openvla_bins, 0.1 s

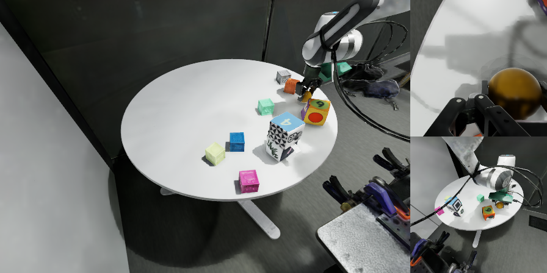R 468 -184 928, 8 70 71, -89 37 -26, 56. Camera 602, -8 -69 -71

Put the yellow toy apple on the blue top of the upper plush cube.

128 126 124 128 128 128 48
